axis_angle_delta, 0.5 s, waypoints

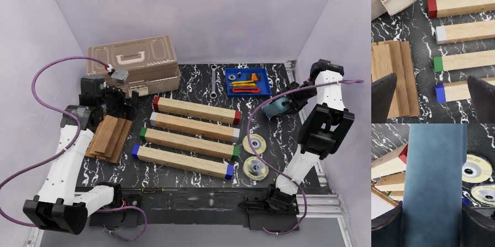R 359 -348 164, 19 38 -90, -73 -56 -39, 54. L 290 244 271, 73 -27 -63, -34 -94 1, 91. Camera -179 11 947, 51 2 -86, 1 -100 -2

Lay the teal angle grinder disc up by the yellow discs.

right position: 0.5 -0.4 -0.4; rotation: -0.65 -0.75 0.14 4.0; gripper: 1.5
left position: 0.6 0.1 -0.7; rotation: 0.65 0.71 -0.27 1.5; gripper: 9.1
